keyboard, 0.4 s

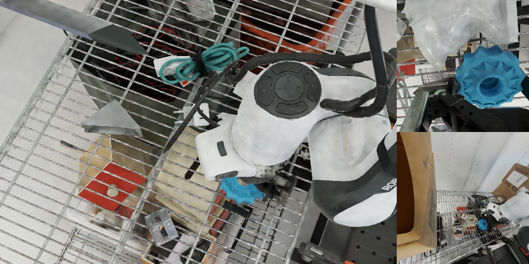R 74 831 252, -6 100 2, 86 6 -50, 89. Camera 845, 0 92 38, 100 0 0

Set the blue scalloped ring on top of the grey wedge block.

> x1
